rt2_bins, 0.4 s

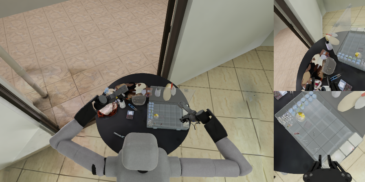R 380 -322 153, 31 25 -92, 65 -76 1, 17. L 515 128 311, 62 -50 -60, -78 -51 -38, 39. Camera -106 22 1327, 53 1 -85, 1 -100 -1

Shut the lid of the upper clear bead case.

0 117 93 129 138 115 129 161 115 93 129 136 115 113 114
